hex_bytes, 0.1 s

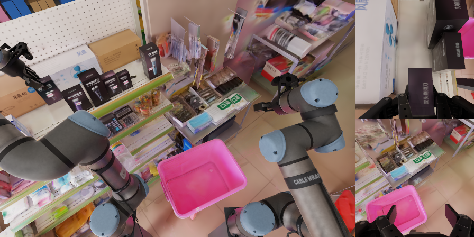R 365 658 502, -1 87 49, 100 1 2, 88. L -592 631 623, 28 94 20, 60 0 -80, 41. Camera 788, 0 82 57, 100 1 0

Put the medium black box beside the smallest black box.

8008008008008008000008057FE7FE800800800FF9
